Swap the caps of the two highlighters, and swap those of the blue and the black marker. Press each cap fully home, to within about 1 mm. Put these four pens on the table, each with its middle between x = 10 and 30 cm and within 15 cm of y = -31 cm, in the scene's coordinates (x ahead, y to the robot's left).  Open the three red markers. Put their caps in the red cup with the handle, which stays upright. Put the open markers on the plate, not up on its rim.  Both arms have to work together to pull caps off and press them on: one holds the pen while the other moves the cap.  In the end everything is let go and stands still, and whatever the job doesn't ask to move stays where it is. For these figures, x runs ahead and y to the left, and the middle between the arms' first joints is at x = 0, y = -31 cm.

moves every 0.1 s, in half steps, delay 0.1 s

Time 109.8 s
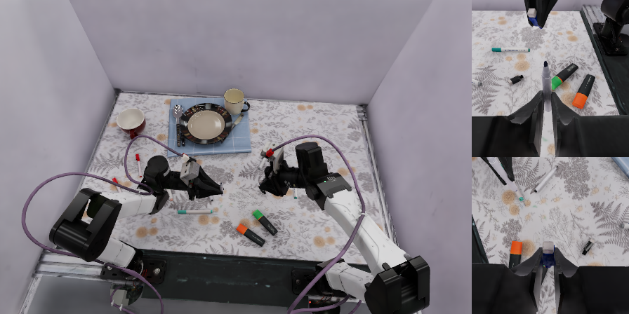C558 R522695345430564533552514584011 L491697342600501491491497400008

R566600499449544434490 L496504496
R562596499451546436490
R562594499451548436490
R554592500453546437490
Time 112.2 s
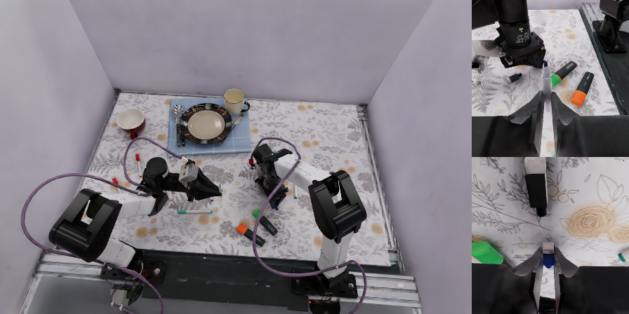C558 R536734346500600500589500546011 L491697342600500490490498400008

hold
R502498500498500500515
R502498500498500500515
R502496500498498500513
R502496498
R504474494496500498500
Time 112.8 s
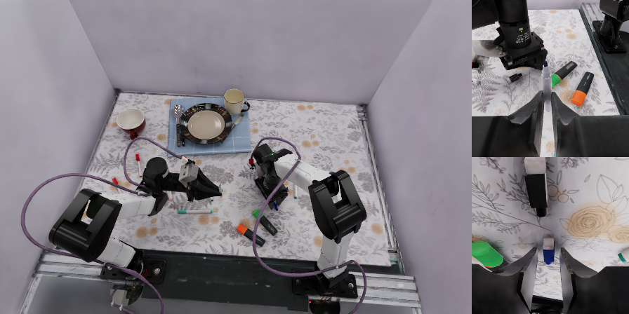C558 R536734346500600500589500546024 L491697342600500490490498400008

R507452489494500498500
R498412502496498498500
R489378519500498500500
R464410555
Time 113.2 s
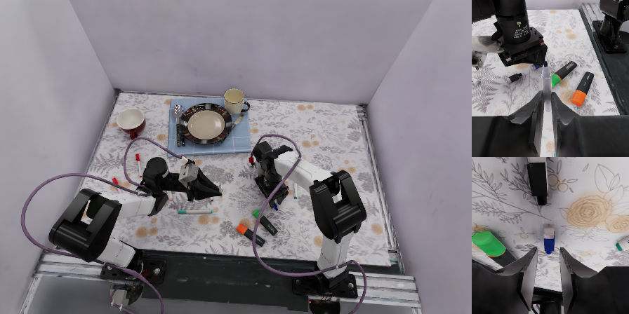C558 R534724349500600500589500546024 L491697342600500490490498400008

R448460578500496500500
R451522570494496496505
R460558553490494495505
R480546524492496497500
